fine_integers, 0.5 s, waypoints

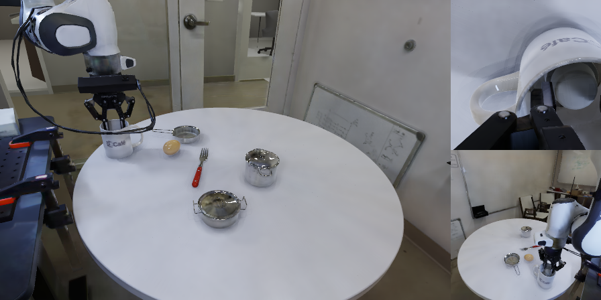R 344 185 93, 0 -1 -100, -99 11 0, 35. Camera 321 -595 464, 39 76 -52, 90 -42 5
34400,18482,9285,20972,-23314,73,3544

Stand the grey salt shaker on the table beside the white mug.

34634,18876,7018,20751,-23554,1,3570
